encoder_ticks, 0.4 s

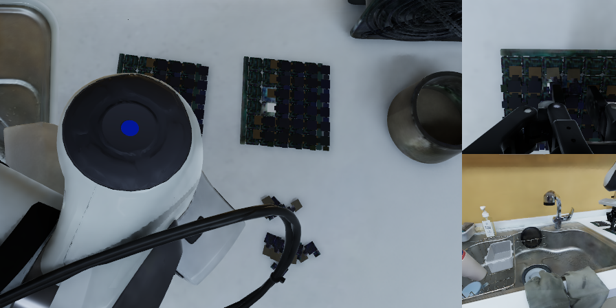R joints 4 19 -24 -121 11 138 59, 546 -197 22, 0 0 -100, 100 6 0, 25. Camera 453 -208 699, 23 -13 -97, -3 -99 12
2088,2264,1775,677,2173,3621,2714,25

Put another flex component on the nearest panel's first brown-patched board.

2088,2263,1775,677,2174,3614,2713,25
